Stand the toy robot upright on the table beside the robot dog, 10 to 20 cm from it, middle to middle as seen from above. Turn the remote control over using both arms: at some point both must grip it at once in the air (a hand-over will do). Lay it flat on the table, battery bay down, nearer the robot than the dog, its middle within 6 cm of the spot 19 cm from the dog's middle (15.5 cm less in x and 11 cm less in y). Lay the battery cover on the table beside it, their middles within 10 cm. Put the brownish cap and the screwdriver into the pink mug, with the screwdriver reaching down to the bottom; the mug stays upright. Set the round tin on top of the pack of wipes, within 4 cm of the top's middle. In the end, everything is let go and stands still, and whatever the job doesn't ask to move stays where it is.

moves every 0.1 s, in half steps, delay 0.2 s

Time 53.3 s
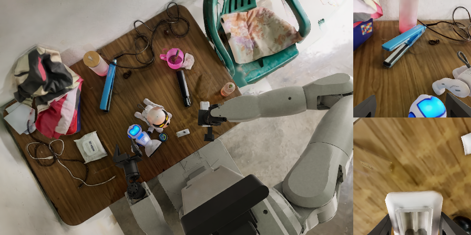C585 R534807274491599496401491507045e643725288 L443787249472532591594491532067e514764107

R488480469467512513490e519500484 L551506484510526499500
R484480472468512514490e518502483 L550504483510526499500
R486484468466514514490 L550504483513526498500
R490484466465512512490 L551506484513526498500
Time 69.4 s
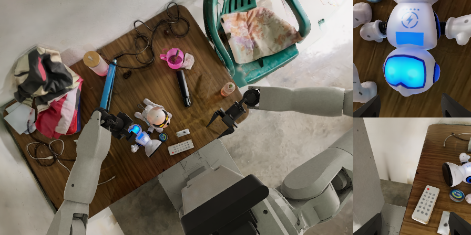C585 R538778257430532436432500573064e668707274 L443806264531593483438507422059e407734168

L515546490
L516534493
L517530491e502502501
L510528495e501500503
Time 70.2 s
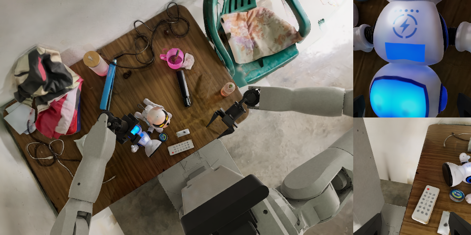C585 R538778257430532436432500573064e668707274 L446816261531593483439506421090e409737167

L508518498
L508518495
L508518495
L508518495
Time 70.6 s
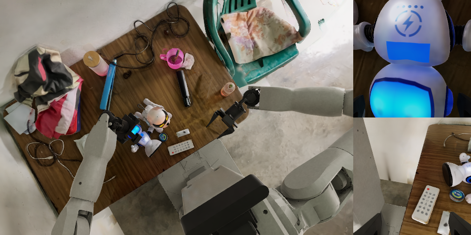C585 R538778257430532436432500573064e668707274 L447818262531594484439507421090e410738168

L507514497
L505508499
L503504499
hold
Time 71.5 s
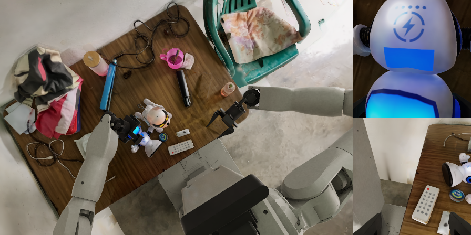C585 R538778257430532436432500573064e668707274 L448821261531594484439507421078e411739168

L501502498500500500460
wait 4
L492494490
L485490482
L473468472504498505490
L462444466508498510490
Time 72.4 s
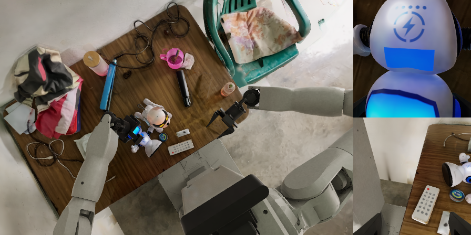C585 R538778257430532436432500573064e668707274 L448821261531594484439507421077e410738167

L467426478519498519490
L471420494526498527490
L483430501527500528490
L493442503525500524490
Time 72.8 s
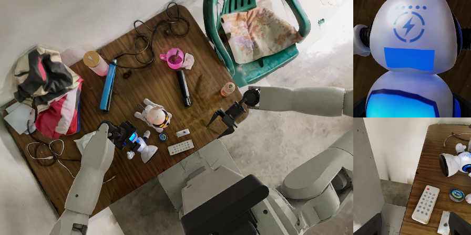C585 R538778257430532436432500573064e668707274 L442812255522597491438506422077e406733158

L492450505526500527490
L491452504526500527490
L491454504526500527490
L491458504526500527490
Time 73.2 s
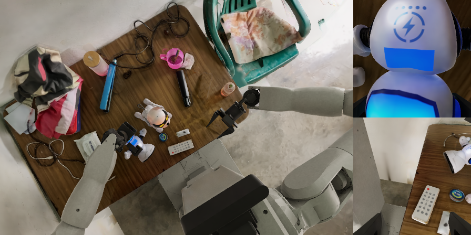C585 R538778257430532436432500573064e668707274 L441802256502600509436508424077e403728150

L492462505526500527490
L496466502526500527490
L496472502526498527490e507506476
L495474504526498527490e508510479
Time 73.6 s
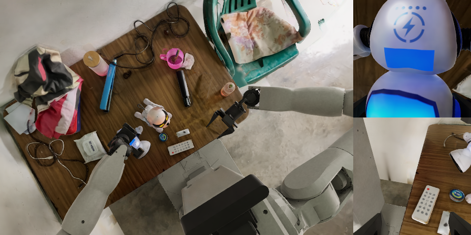C585 R538778257430532436432500573064e668707274 L438794257482594527434509425077e402726145

L496482502524500526490
L495482504524500526490
L492482505525498529490
L493484508526498527490
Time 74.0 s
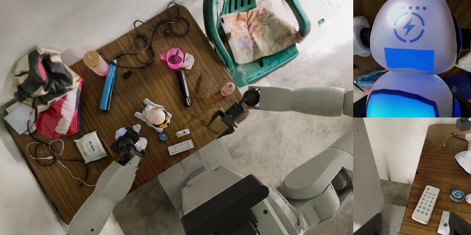C585 R538778257430532436432500573064e668707274 L438791258465583543432509427077e404727141

L496490507526500527490
L497494505526500527490
L496496507526498527490
L494500506526498527490
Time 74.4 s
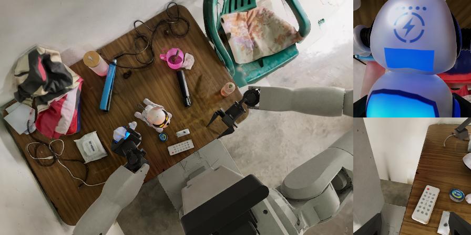C585 R538778257430532436432500573064e668707274 L436788259450565557430508429077e405729139

L496506507519498519490
L497510505512498512490
L495510504508498507490
L496506507509500508490
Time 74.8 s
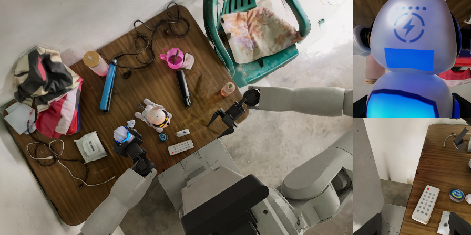C585 R538778257430532436432500573064e668707274 L436790259441548565429507430077e408733139

L494508506508498507490
L495504504506498506490
L498506503
L496506502503498502490
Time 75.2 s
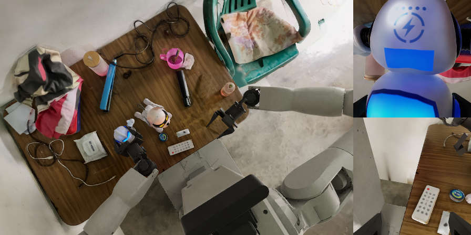C585 R538778257430532436432500573064e668707274 L436791260439541568428507431077e409735139

L496504502
L498504499
L498504499
L497504498
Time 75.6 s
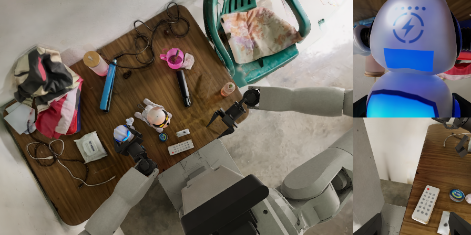C585 R538778257430532436432500573064e668707274 L436791261438538568428507431077e410736139

L498504499
hold
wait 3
L498502499500500500514
L499502497500500500514
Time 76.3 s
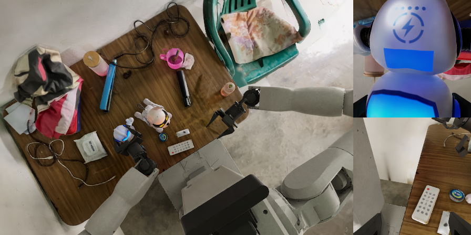C585 R538778257430532436432500573064e668707274 L435791261437538568429507430077e410736139

L498502499500500500513
L501496503
L500492504
L501494503
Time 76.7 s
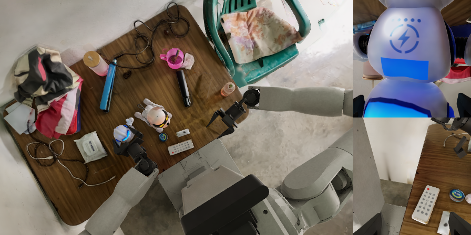C585 R538778257430532436432500573064e668707274 L435793260437539567429507430090e410736139

L499496502
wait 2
L506496494
L512492488
L520488479
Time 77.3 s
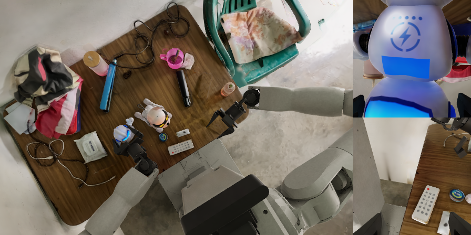C585 R538778257430532436432500573064e668707274 L436792260437539568429507430090e410736139

L525488471
L531486460
L534484460
L530484466
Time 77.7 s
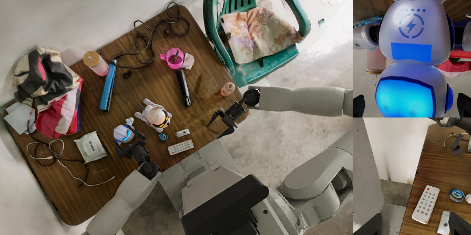C585 R538778257430532436432500573064e668707274 L439789257437538568429508430090e410736138

L524488472
L516490477
L515494479
L513496482
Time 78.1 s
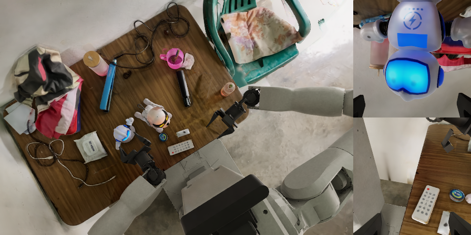C585 R538778257430532436432500573064e668707274 L445786251438538568429508430090e411736135

L511496486
L510496487
L508496486
L509496485
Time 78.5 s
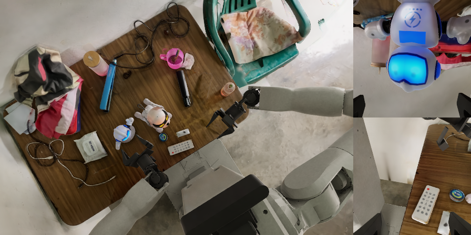C585 R538778257430532436432500573064e668707274 L447784248438538568429508430090e411736134

L507498488
L504502493
L500502496
hold
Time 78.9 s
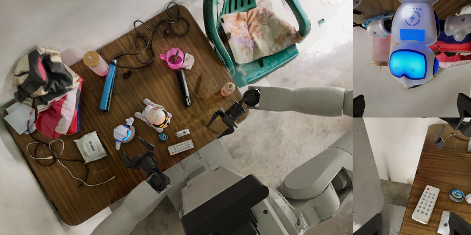C585 R538778257430532436432500573064e668707274 L449783247438538568429508430090e411735133

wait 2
L513512501490504497475
L526520504484508492475
L545530511478514487486
L559532519474518485500
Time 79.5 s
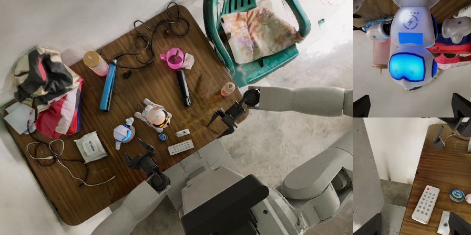C585 R538778257430532436432500573064e668707274 L450785246439542567428505431071e411736133

L565536520471518482500
L565536520471518482500
L565536520471518482500
L564536522471518482500
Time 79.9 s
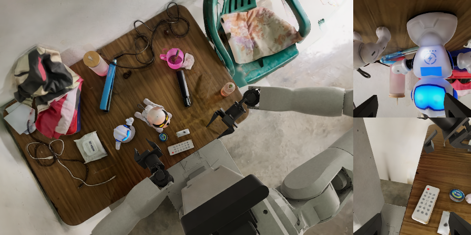C585 R538778257430532436432500573064e668707274 L460793247451561562421500439064e412738138

L562538521471518482500e520532537
L562536521471518482500e523532539
L556538520474516482500
L552538515475516483500
